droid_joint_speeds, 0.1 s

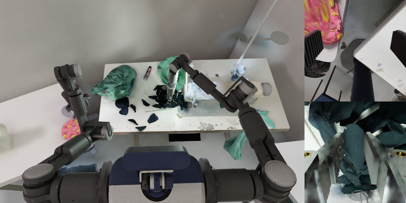R joints -21 91 28 -49 56 95 -30, 553 -109 48, 0 0 -100, 95 -30 0, 23. L joints -129 -105 89 -104 22 146 -32, 446 415 147, -8 0 -100, 65 -76 -5, 74. Camera -44 3 1221, 44 0 -90, -2 -100 -2

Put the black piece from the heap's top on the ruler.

[0.03, -0.02, 0.01, -0.05, 0.03, 0.04, 0.02, 0.75, 0.00, 0.00, 0.00, 0.00, 0.00, 0.00, 0.00, 0.01]
